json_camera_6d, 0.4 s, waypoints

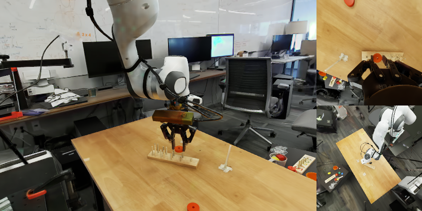R 81 163 751, 6 95 32, -92 -7 39, 36. Camera 467, -5 -95 -30
{"arm": {"position": [0.081, 0.163, 0.751], "rotation": [-0.390, 0.317, -0.865, -0.919, -0.070, 0.389], "gripper": 0.036}}

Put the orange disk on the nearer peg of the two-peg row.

{"arm": {"position": [0.088, 0.177, 0.766], "rotation": [-0.418, 0.296, -0.859, -0.907, -0.076, 0.415], "gripper": 0.000}}
